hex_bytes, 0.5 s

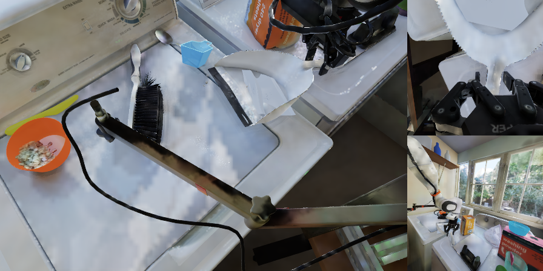R 282 493 452, 6 99 -13, -42 14 90, 47. Camera 533, 0 89 46, 100 0 0

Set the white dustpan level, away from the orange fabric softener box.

7FC7FF83A8008008006FB
